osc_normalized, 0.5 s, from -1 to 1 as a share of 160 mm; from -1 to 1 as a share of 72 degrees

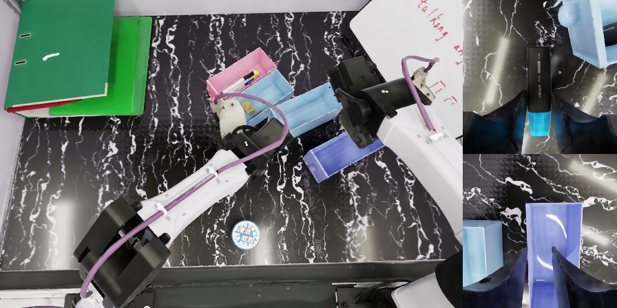R 377 -268 114, 28 -54 -80, -89 -45 0, 27. L 348 21 25, 51 23 -83, 35 -94 -4, 27. Camera 141 26 762, 27 0 -96, -2 -100 -1

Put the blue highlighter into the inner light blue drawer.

[0.000, 0.004, -0.002, 0.002, -0.001, 0.001, 0.35, 0.073, -0.059, 0.561, -0.034, -0.064, -0.420, 1.00]
